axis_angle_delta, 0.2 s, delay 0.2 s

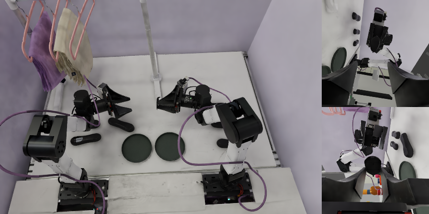R 316 -36 167, 26 96 -4, 2 -5 -100, 32. L 323 107 166, 36 -93 -10, 21 -3 98, 70. Camera -166 -26 967, 50 -1 -86, -5 -100 -1

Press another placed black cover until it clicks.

right position: -2.1 3.4 0.1; rotation: 0.39 0.12 0.91 8.2; gripper: 2.1
left position: -0.7 -6.2 0.5; rotation: -0.17 -0.62 -0.77 19.7; gripper: 7.0
